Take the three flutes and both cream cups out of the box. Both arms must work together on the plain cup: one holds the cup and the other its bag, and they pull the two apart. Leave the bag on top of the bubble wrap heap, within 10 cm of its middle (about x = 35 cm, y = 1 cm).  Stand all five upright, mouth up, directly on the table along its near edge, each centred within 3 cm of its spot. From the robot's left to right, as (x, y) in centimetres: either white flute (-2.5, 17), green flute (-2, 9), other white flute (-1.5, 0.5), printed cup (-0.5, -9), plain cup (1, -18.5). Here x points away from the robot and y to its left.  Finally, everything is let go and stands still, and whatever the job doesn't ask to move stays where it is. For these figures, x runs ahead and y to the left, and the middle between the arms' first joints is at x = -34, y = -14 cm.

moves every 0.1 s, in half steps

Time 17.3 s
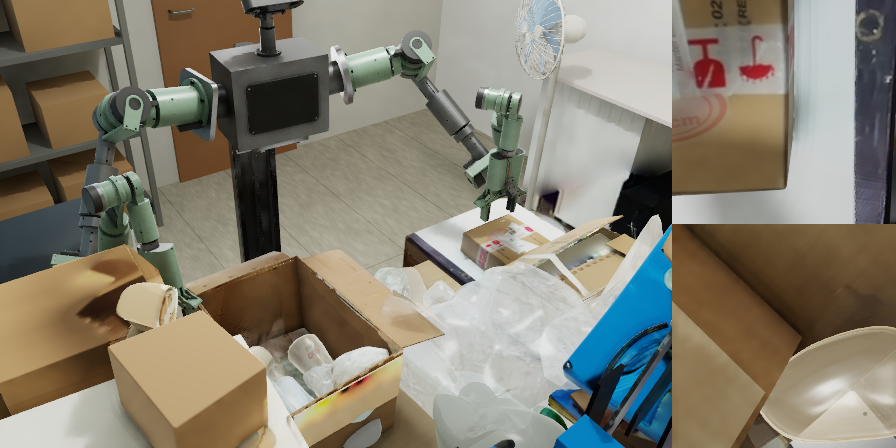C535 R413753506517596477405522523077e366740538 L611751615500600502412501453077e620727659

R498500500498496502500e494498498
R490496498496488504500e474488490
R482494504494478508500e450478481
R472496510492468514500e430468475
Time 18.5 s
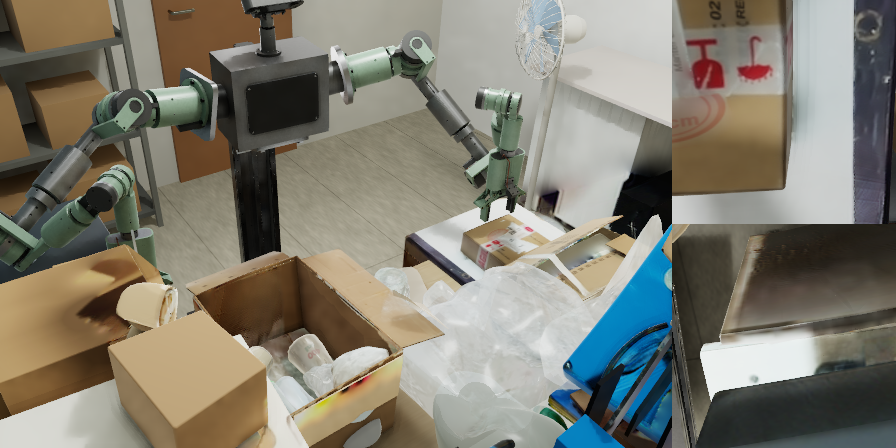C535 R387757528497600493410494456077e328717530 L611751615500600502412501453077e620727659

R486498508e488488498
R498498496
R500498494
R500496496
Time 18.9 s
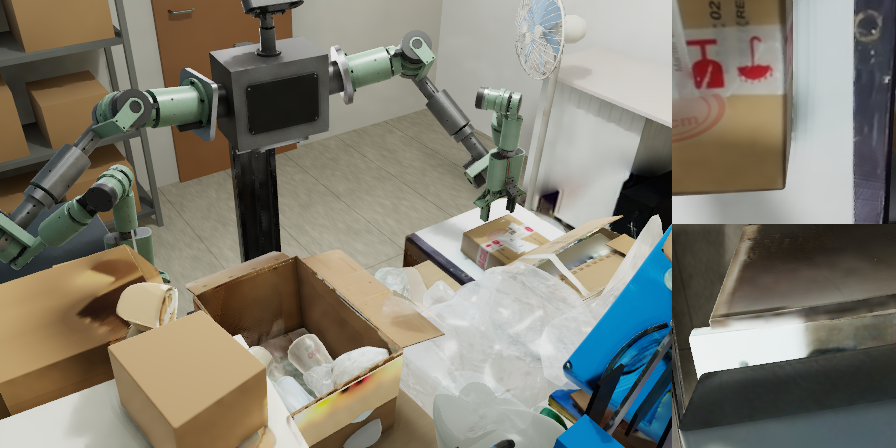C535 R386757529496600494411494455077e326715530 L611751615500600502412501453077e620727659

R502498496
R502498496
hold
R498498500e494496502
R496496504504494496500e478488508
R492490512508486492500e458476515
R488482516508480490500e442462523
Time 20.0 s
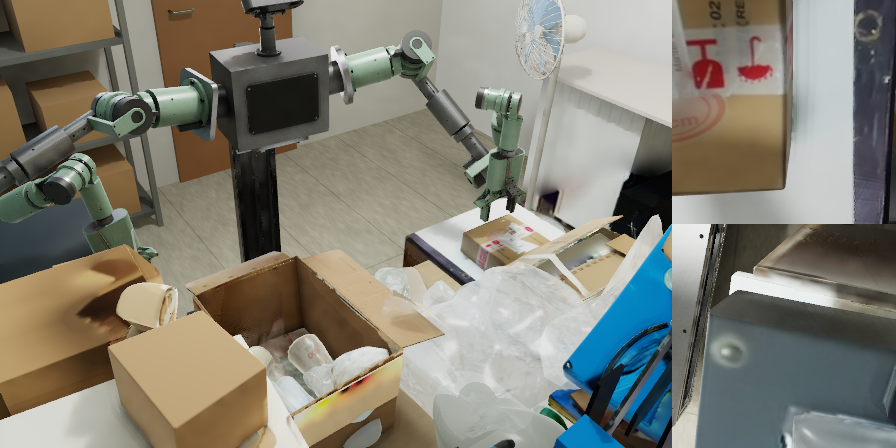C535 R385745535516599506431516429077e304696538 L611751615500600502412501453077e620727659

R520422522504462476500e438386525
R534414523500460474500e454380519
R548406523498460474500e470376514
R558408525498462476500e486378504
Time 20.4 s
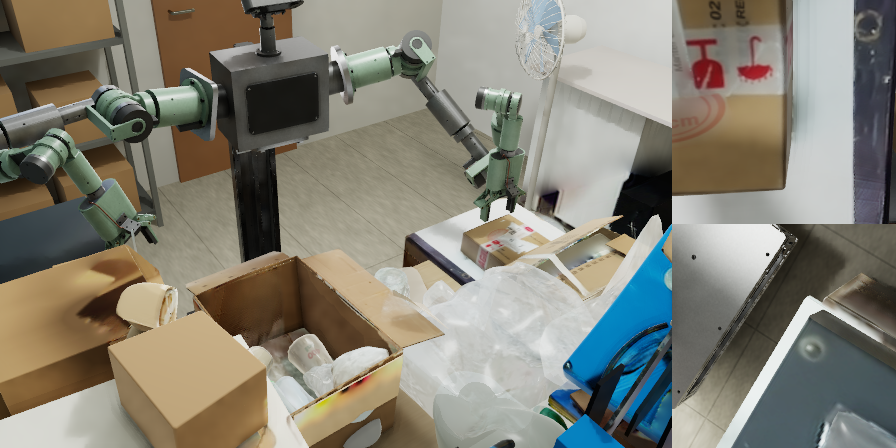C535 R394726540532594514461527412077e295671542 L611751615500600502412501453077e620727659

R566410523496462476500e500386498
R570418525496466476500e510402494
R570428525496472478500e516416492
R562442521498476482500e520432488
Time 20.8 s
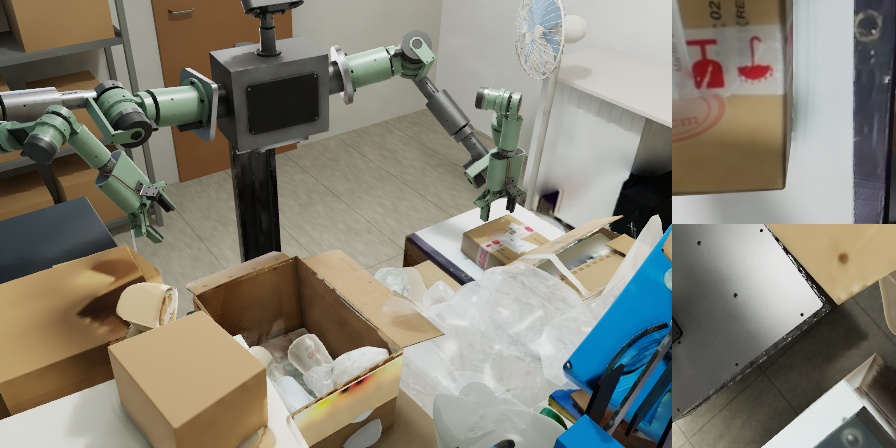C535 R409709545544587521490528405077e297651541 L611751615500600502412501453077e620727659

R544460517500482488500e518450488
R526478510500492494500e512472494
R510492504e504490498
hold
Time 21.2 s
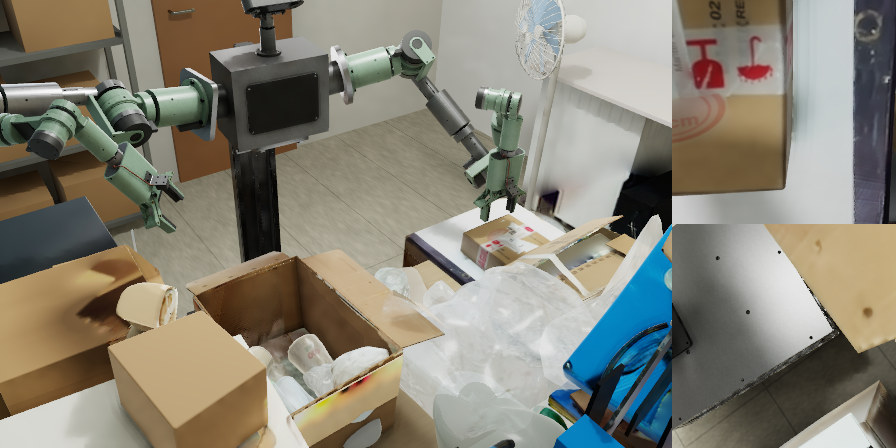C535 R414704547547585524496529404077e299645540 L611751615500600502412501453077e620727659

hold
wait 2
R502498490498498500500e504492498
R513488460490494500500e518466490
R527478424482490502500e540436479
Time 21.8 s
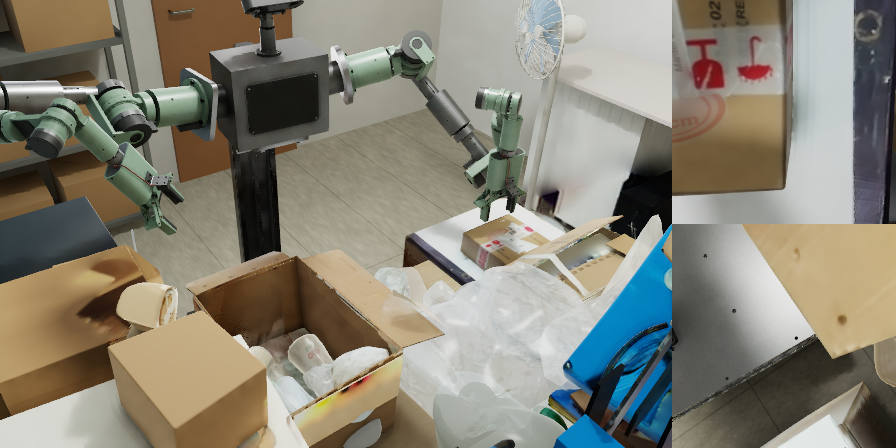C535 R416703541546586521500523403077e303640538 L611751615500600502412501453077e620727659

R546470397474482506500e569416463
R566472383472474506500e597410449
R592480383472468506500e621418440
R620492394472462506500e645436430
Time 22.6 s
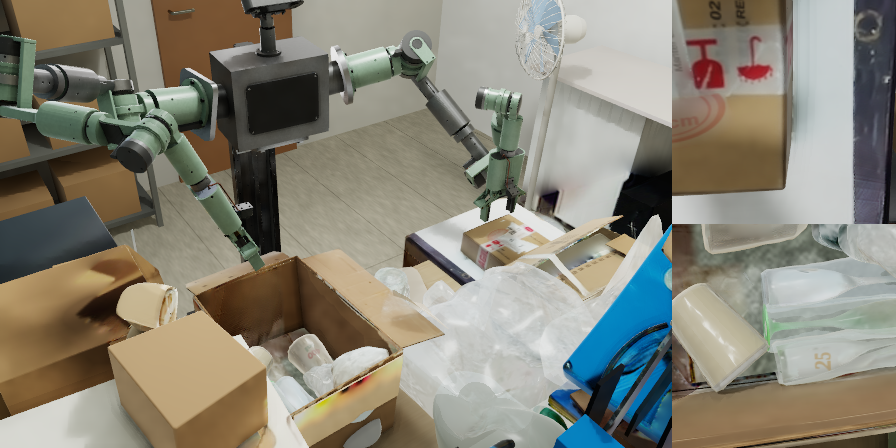C535 R463702503538592510551488415077e355621514 L611751615500600502412501453077e620727659

R600546496496474496500e599534468
R558532501498484498500e556526483
R522514500e524510492
R504504502
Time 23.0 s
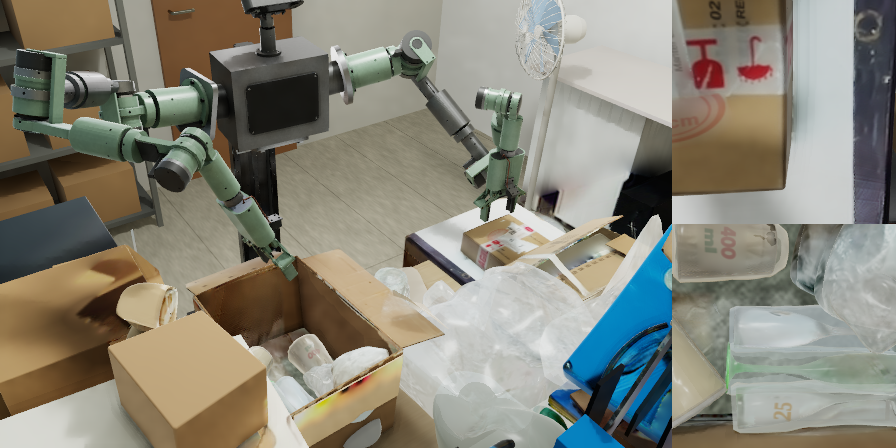C535 R474708503538591513559486421077e367625510 L611751615500600502412501453077e620727659

hold
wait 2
R498510496498498502500e504502498
R496538488490492506500e514506496
R494574478480484512500e528510494
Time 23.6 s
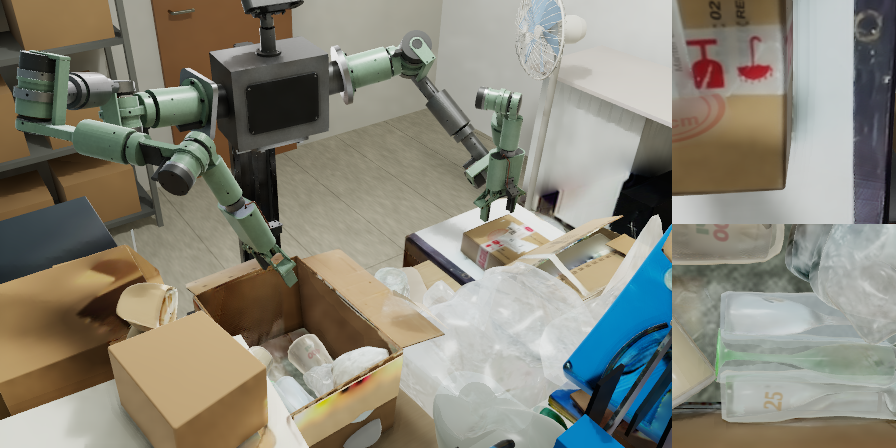C535 R474713501535593509563483424077e370626510 L611751615500600502412501453077e620727659

R490602470472474516500e544514493
R489620464464464519500e554518493
R487632462460456521500e562524493
R488634468460446523500e568530493
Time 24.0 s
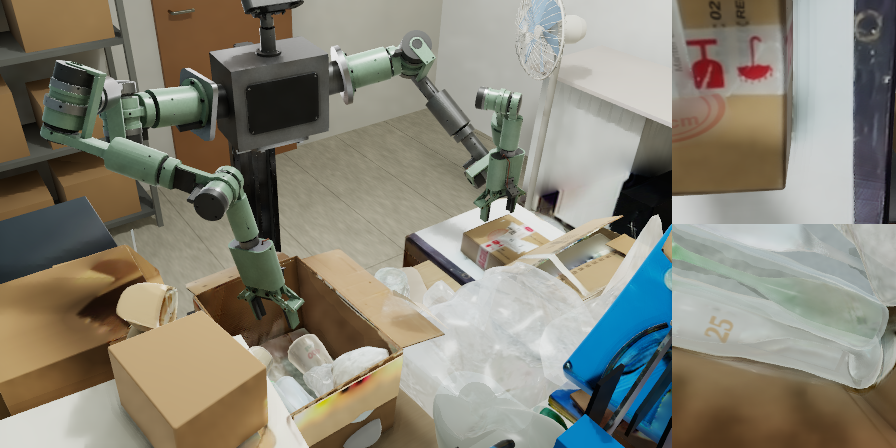C535 R471739492521597490585477453077e381630508 L611751615500600502412501453077e620727659

R490632474460438523500e572536495
R498626484460432521500e572538499
R504618496464428521500e572540501
R510606510470428520500e568542503
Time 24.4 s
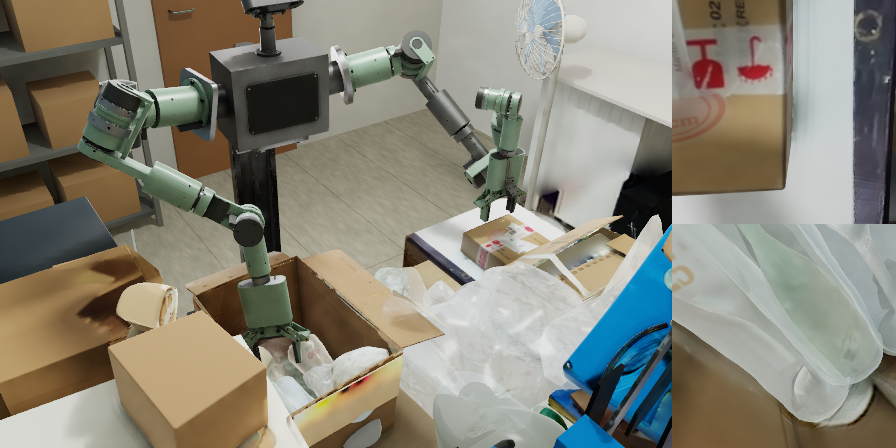C535 R471766489516594471599486508077e396638508 L611751615500600502412501453077e620727659

R514594524476432516500e560540505
R516582532482436514500e552536507
R513566534486446512500e542532507
R510548530490460508500e532524506
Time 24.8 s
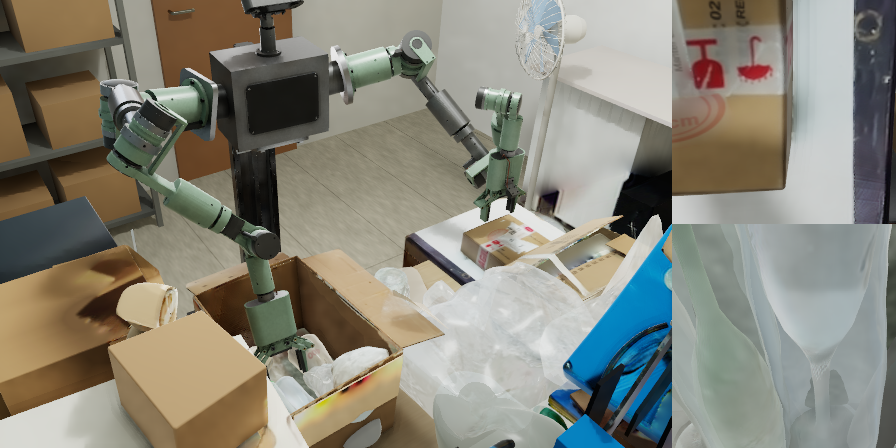C535 R474782495521592467586499551077e406646509 L611751615500600502412501453077e620727659

R506528520496478504500e518514504
R502510508498492502500e506506502
hold
hold
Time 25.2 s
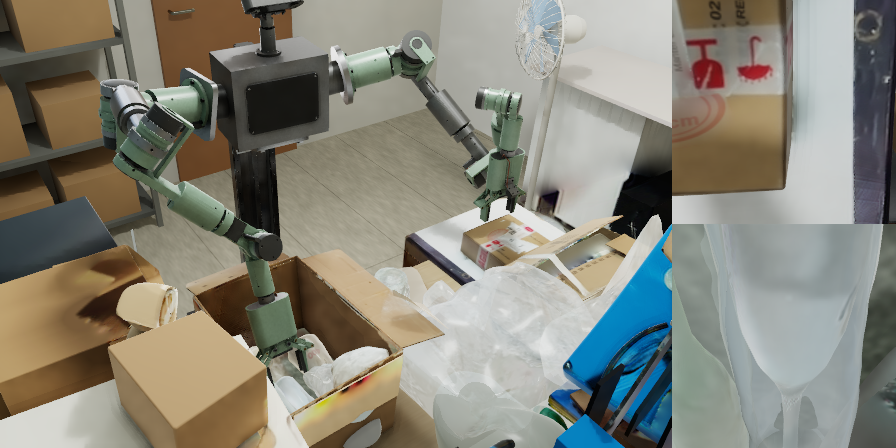C535 R474784497522592467582501557077e409648509 L611751615500600502412501453077e620727659

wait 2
R508508494500502500479
R514516488500502500479
R516520490500500500485
R510512494
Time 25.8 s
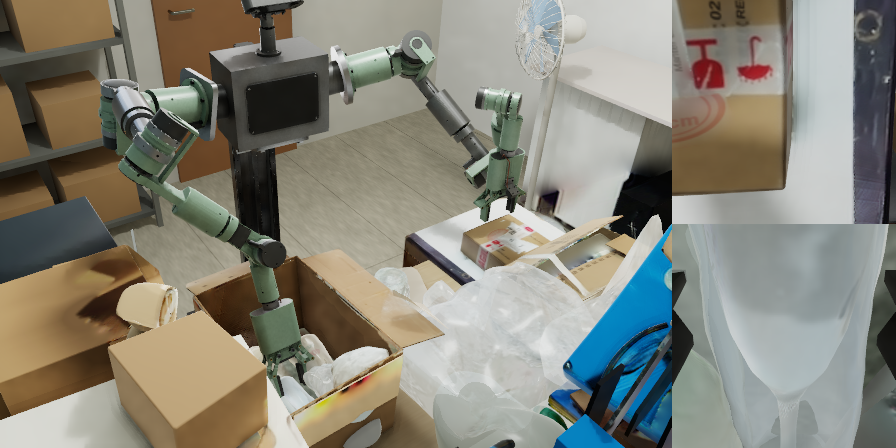C535 R477787495521592466583502556052e410651510 L611751615500600502412501453077e620727659

R504514496502500500505
R506522492
R506526492
R504518496
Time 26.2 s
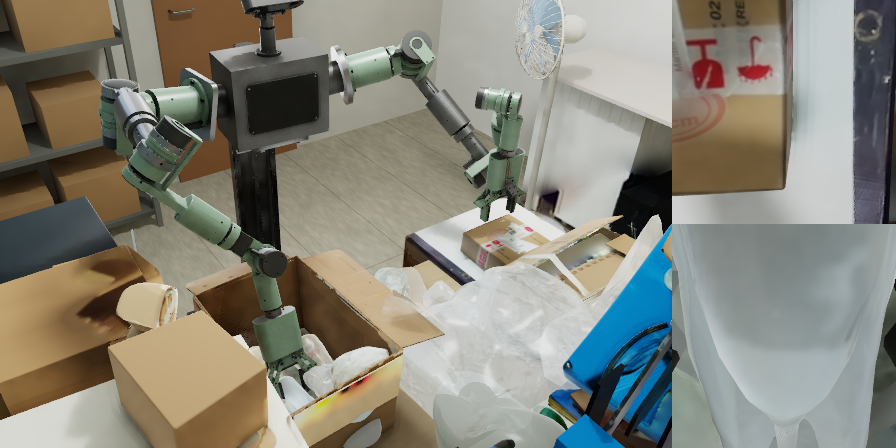C535 R478791494521592467583501556054e411654510 L611751615500600502412501453077e620727659

R504518496
R506522492
R504522492
R504516494
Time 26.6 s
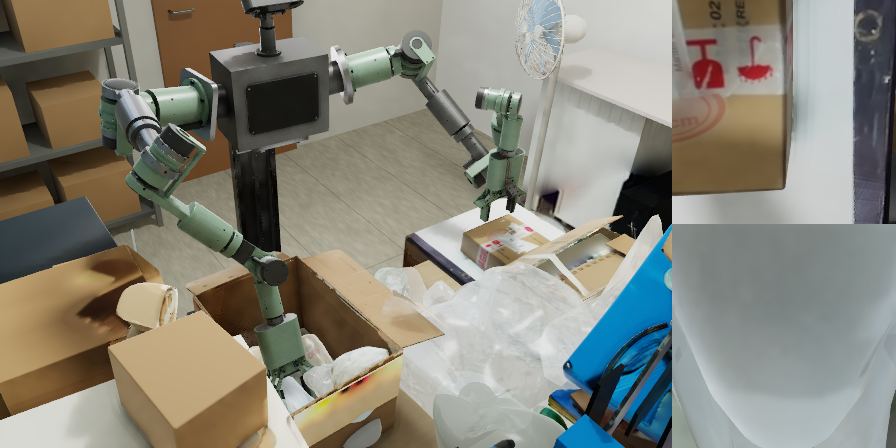C535 R479795492521592467583501556054e412658510 L611751615500600502412501453077e620727659

R502508498
hold
R500500500500500500481
R500500500500500500482
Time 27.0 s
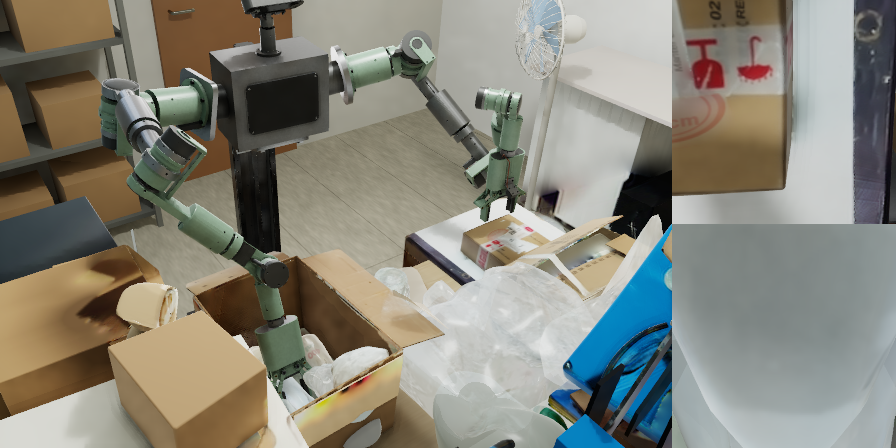C535 R479796492521592467583501556048e412658510 L611751615500600502412501453077e620727659

R500500500500500500487
R500500500500500500491
R500500500500500500491
R500500500500500500491
R504460492500510500490
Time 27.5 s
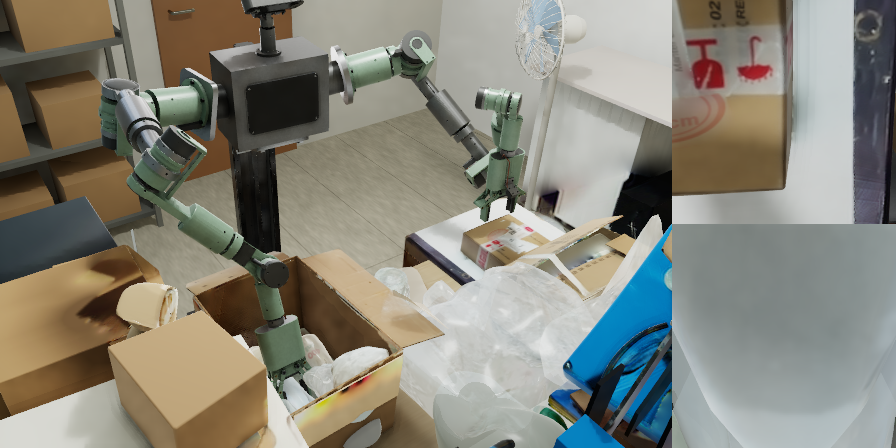C535 R479795492520592467583501555046e412658510 L611751615500600502412501453077e620727659

R510420486500520500490
R510446490498514498490
R504486496
hold
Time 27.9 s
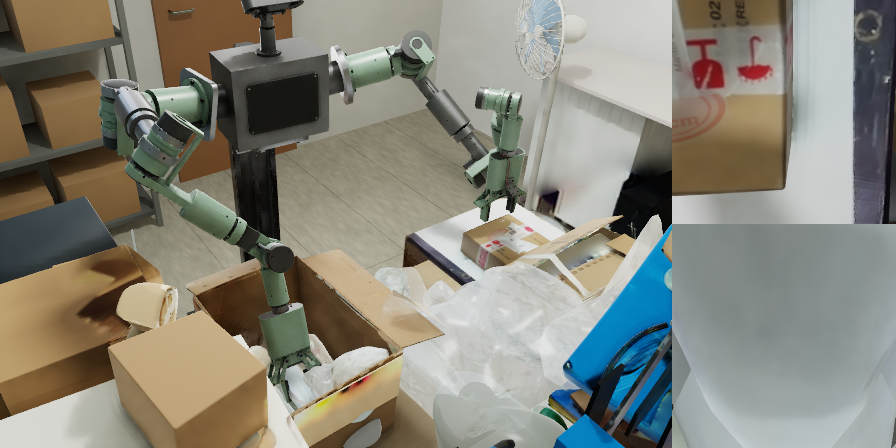C535 R481786490519592465587501549046e413651511 L611751615500600502412501453077e620727659

hold
hold
R488454502500514500490
R480408506500528500490
R472398520500526500490
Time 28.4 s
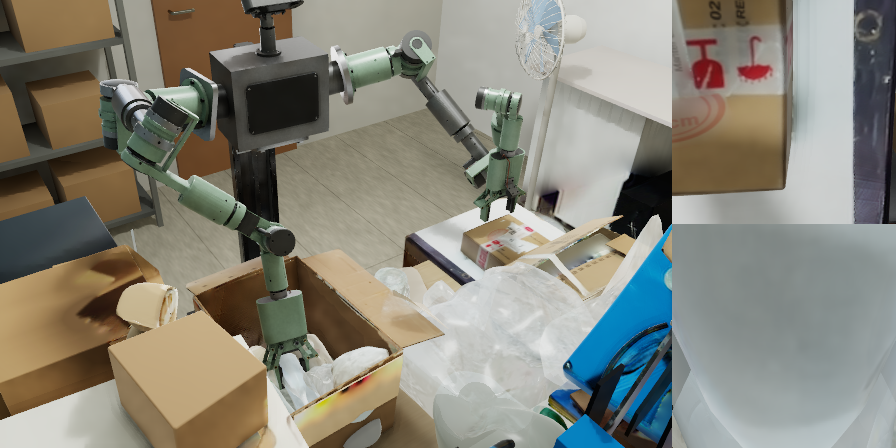C535 R477775492514592463593501537046e410644511 L611751615500600502412501453077e620727659

R461406537500520500490
R465414543514516498490
R471418544528512496490
R475420546534512495490
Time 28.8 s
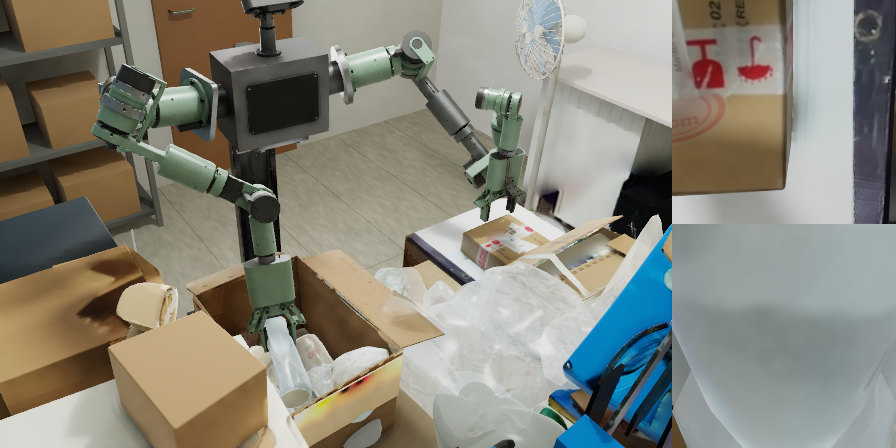C535 R470757502511596475596496526046e399631511 L611751615500600502412501453077e620727659

R479418550536512495490
R487416552536516495490
R495414556534518493490
R501416556532516492490
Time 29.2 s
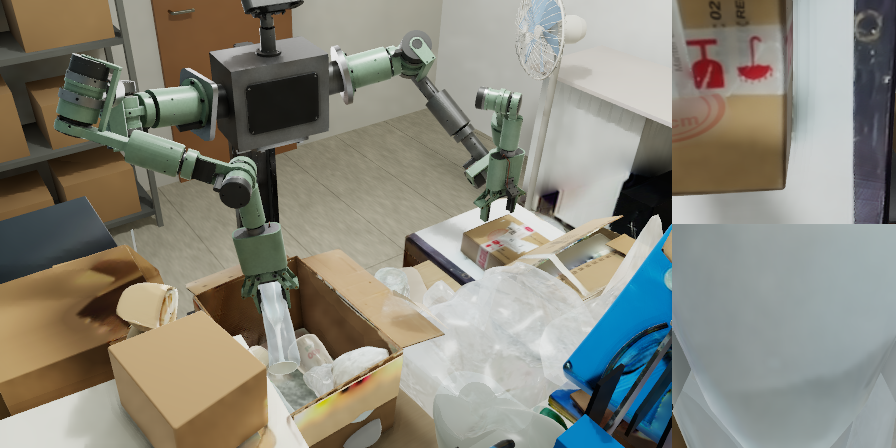C535 R467739514514599500598486513046e384627510 L611751615500600502412501453077e620727659

R503416558532516494490
R505416558532518494490
R503416558532518492490
R503414558534516493490
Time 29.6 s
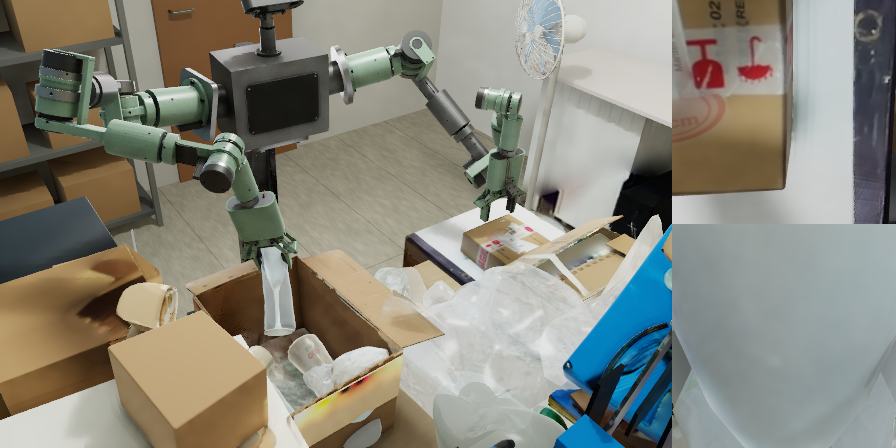C535 R468721527520596522598481496046e376625510 L611751615500600502412501453077e620727659

R503416556534516495490
R505416558532516494490
R503416558532516492490
R502452532518508496490
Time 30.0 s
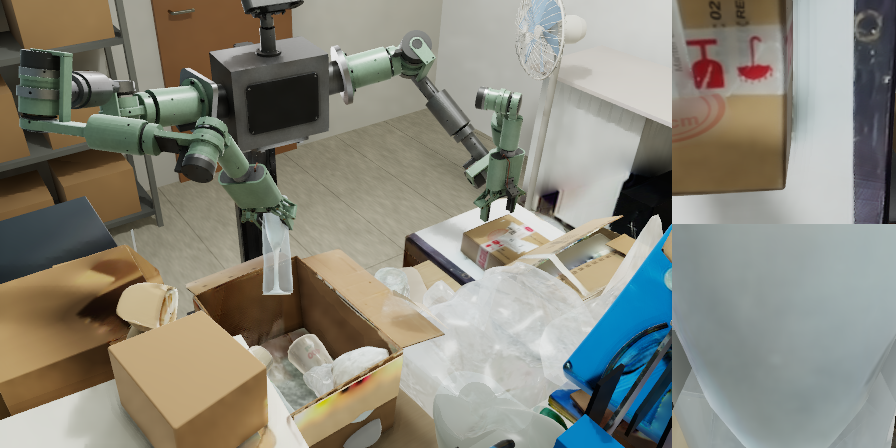C535 R469704539527587540596479480046e370625510 L611751615500600502412501453077e620727659

R500488506
hold
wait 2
R506504502498500500490e504498500
R522510510490500500490e522492502
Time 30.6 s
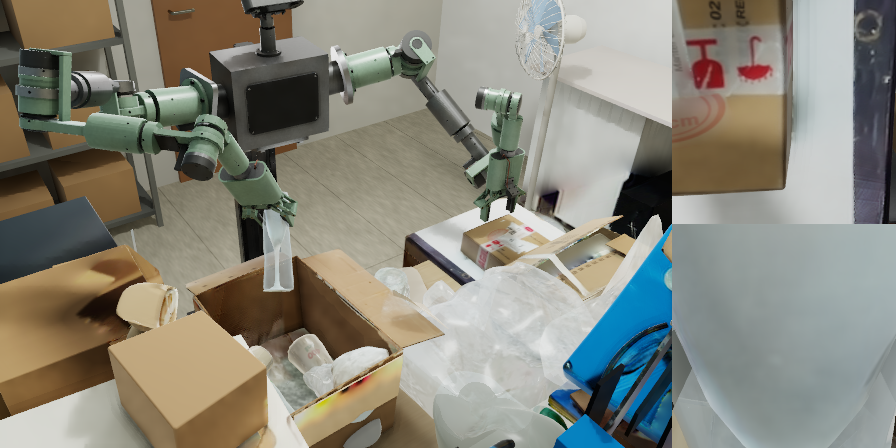C535 R470704540527588539596479480046e371624510 L611751615500600502412501453077e620727659

R544516525482500502490e548482509
R563520537474498502490e572472515
R579522551468494496490e590464525
R591518565464492489490e597458536
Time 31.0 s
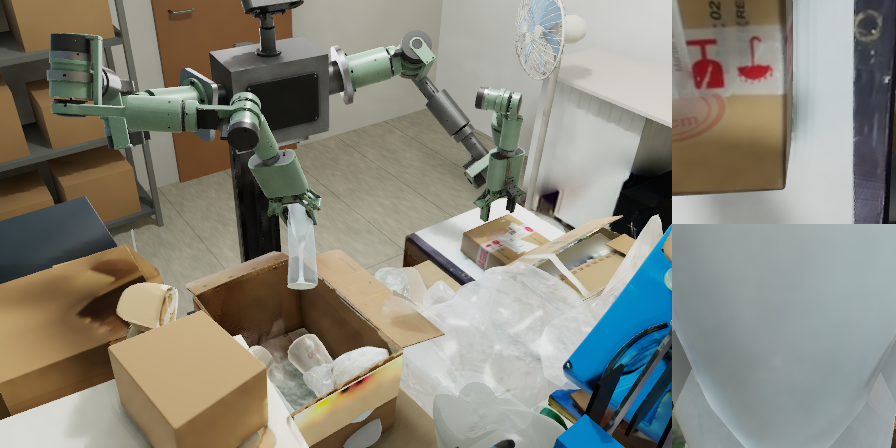C535 R485708548529594521595474485046e387618515 L611751615500600502412501453077e620727659

R597514584464488485490e607456548
R598510604468484482490e609456560
R592508621472480478490e607458570
R578508635478478476490e597462576
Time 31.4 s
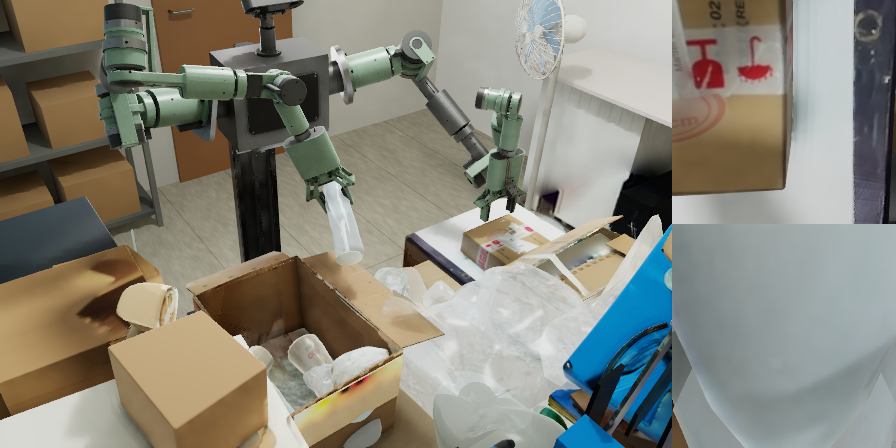C535 R505710571541591504591458502046e409609527 L611751615500600502412501453077e620727659

R560508641484474478490e587468577
R540512637488474482490e575474575
R520516620494478486490e561480567
R509514592496480490490e541486551
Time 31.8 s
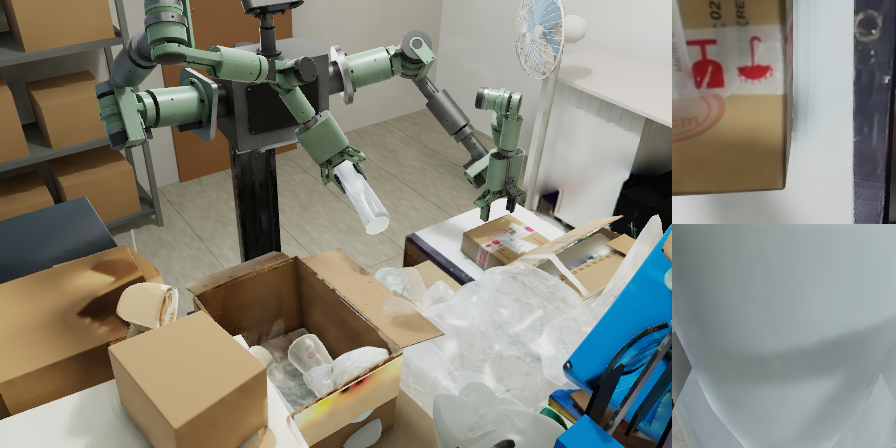C535 R513713599552585506583448520046e423604541 L611751615500600502412501453077e620727659

R503508556498488494490e524494530
R500504522e510498512
hold
hold
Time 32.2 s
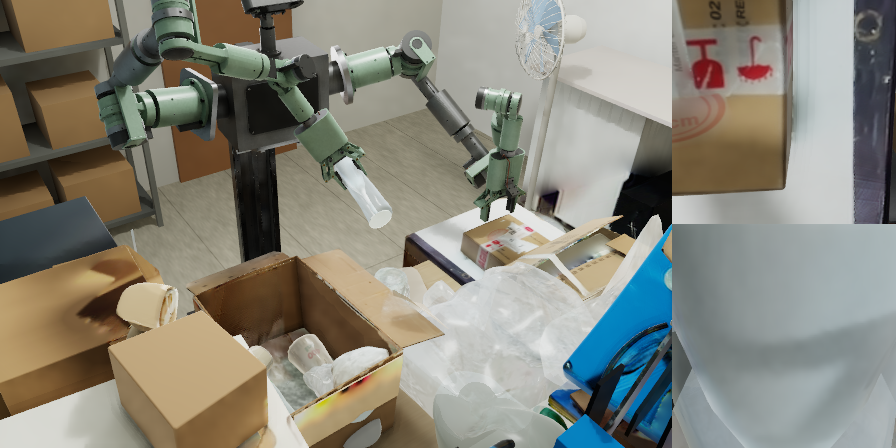C535 R513713603554584507581446523046e426604544 L611751615500600502412501453077e620727659

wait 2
R506502500e504506498
R518506504506504498490e510518490
R536508513514508494490e518532484
R550516519522512492490e526550476
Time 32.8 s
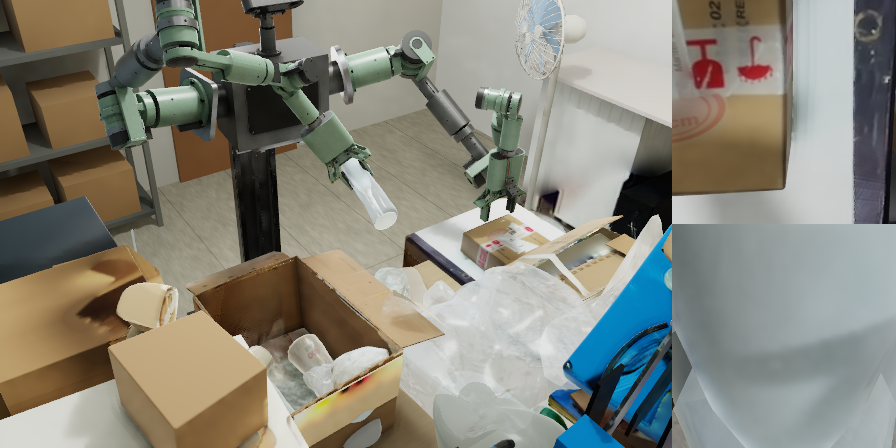C535 R519714604557582511580442515046e429609542 L611751615500600502412501453077e620727659

R564522523528516492490e534566471
R574526523532518490490e538582469
R580530527538522491490e539598467
R582536527542524491490e536610469
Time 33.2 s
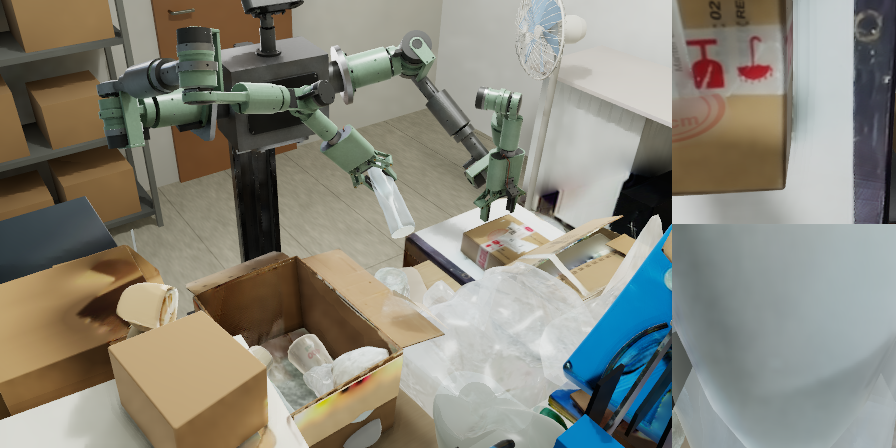C535 R536720609565573522576436485046e436627536 L611751615500600502412501453077e620727659

R584542527546524491490e534622473
R580546523548526493490e528630476
R574552521550528495490e522638484
R568558517552528497490e514640490
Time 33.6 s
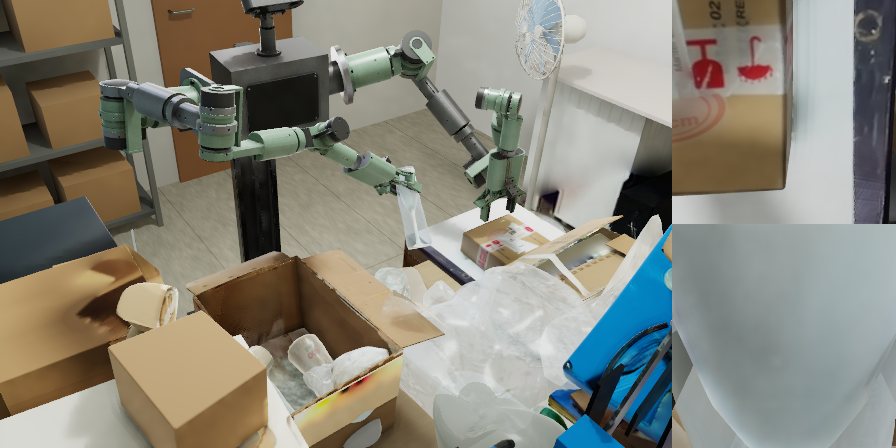C535 R553729614575558532565446447046e442654532 L611751615500600502412501453077e620727659

R560560515550526497490e506640500
R552566511548526499490e500636508
R540570511546524501490e494632516
R530572508542522503490e488622520
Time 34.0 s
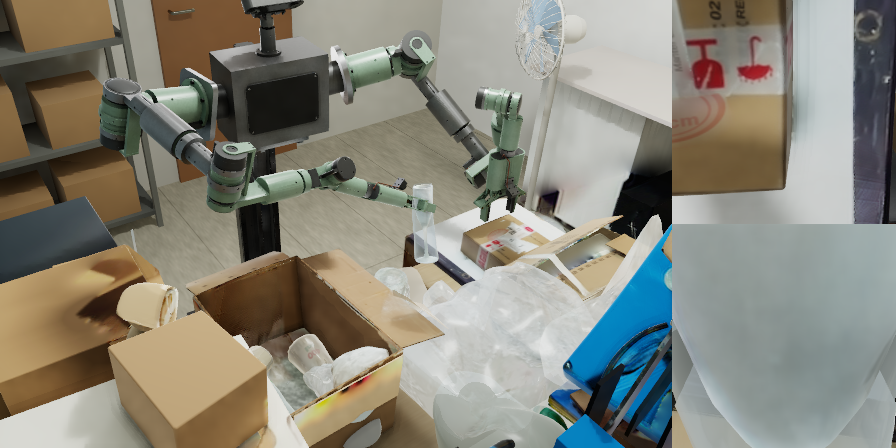C535 R564743616582546535551470419046e442683533 L611751615500600502412501453077e620727659

R522568510538520505490e486610526
R514566508534518505490e484596526
R508560508530516504490e482580526
R504552508522512502490e484566524
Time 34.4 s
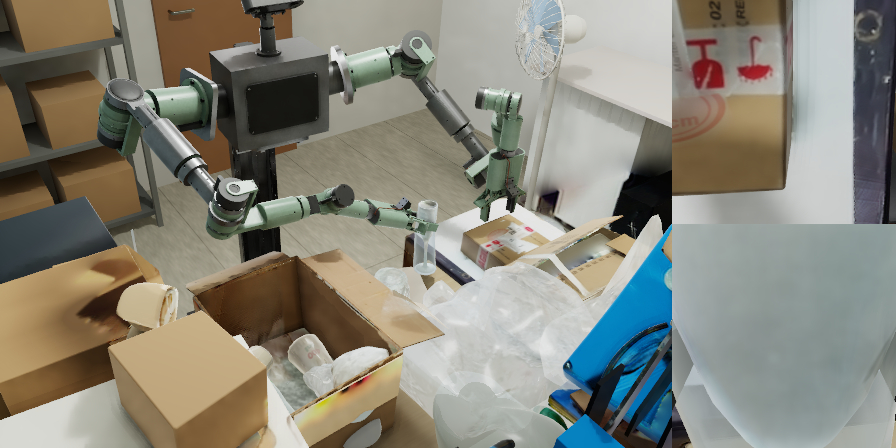C535 R567756618585539534540493409046e439701538 L611751615500600502412501453077e620727659

R502536508516508502490e488546518
R500522504508504502490e492526510
R498508502e496508502
hold
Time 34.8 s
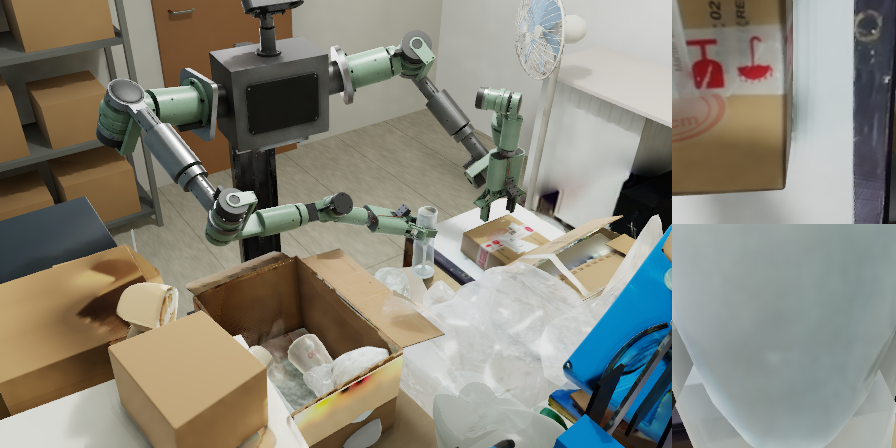C535 R567760618586538534537499407046e437707540 L611751615500600502412501453077e620727659

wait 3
R500502500
R500504500
R500504502
R500506500
R500506498
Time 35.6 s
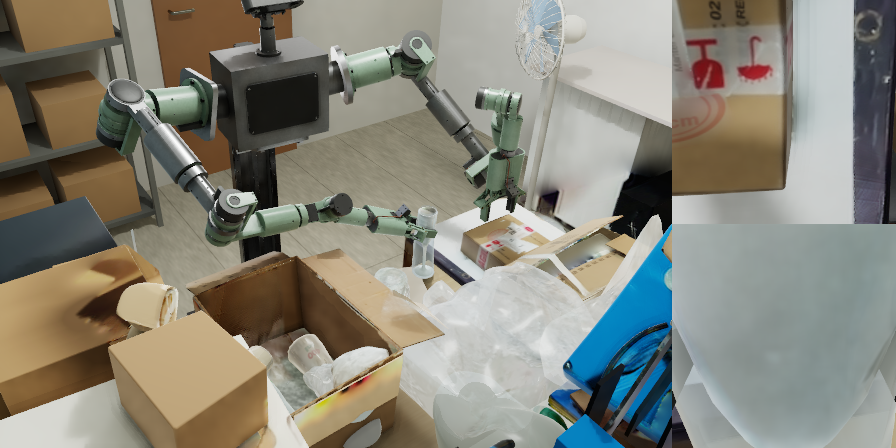C535 R567761618586538534537499407046e437708541 L611751615500600502412501453077e620727659

R500504498
R500504500
R500506500
R500506500
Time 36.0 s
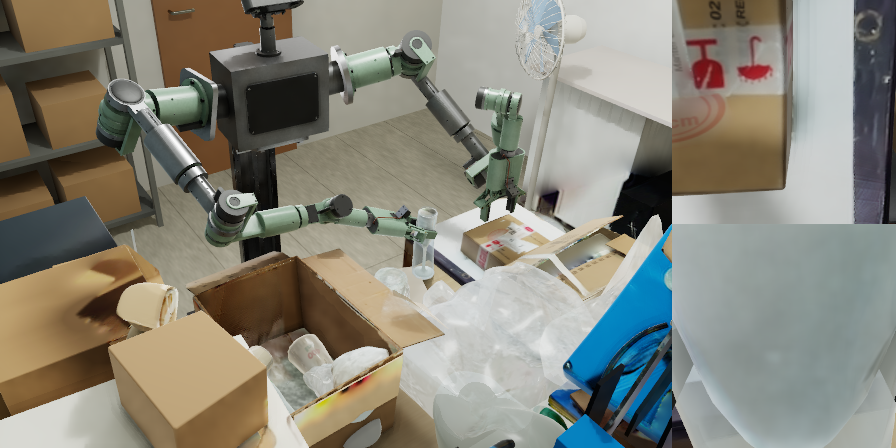C535 R567762618586538534537499407046e437708541 L611751615500600502412501453077e620727659

R500506498
R500504498
R500502500
R502504500
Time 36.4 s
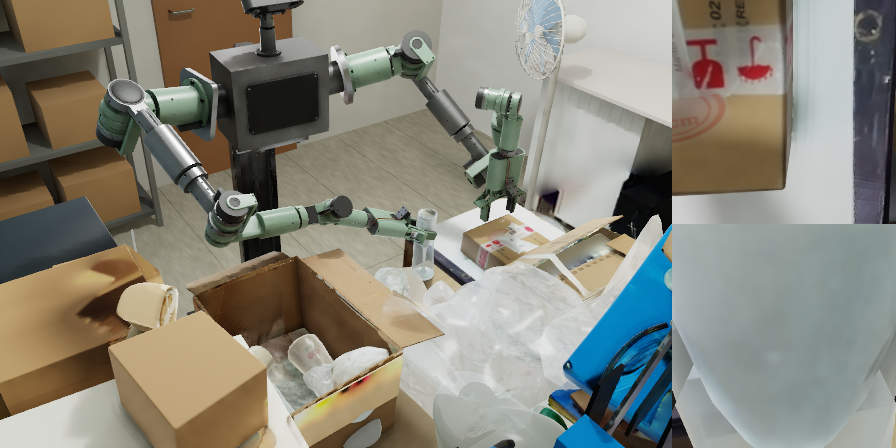C535 R567762618586538534537499407046e437709541 L611751615500600502412501453077e620727659

R502506500
R500504500
R500504498
R500506498
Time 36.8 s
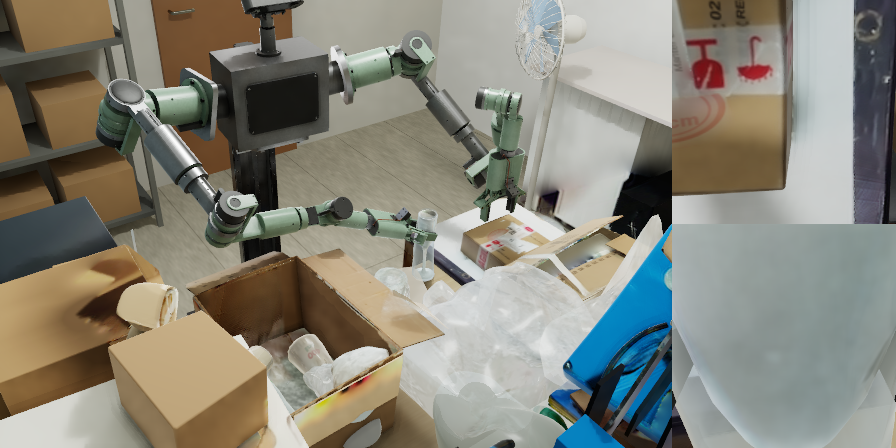C535 R567763618586538534537499407046e437709542 L611751615500600502412501453077e620727659

R500506500
R500506500
R500500500
R500500500
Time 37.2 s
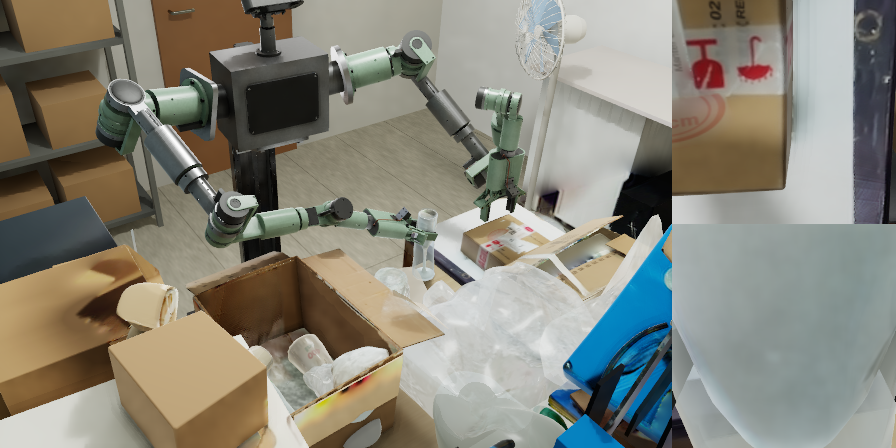C535 R567763619586538534538499407046e437709542 L611751615500600502412501453077e620727659

hold
hold
R500502500500500500521
R500502500500500500521
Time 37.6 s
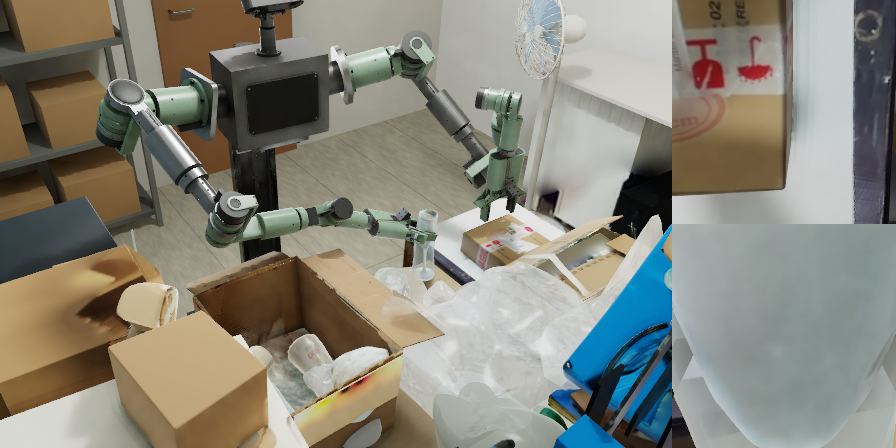C535 R567763619586538534537499407055e437709542 L611751615500600502412501453077e620727659

R500502498500500500517
R500500500500500500505
hold
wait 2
R482482492
